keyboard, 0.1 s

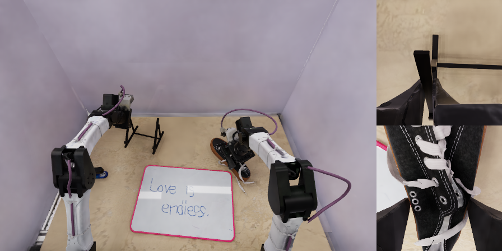R 209 800 452, -16 96 24, 88 2 48, 71. L -310 759 648, 13 74 66, 98 1 -21, 12. Camera 876, -1 76 65, 100 1 0

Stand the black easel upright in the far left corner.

R> a5 s6 q3 x42 L> a13 q1 x12
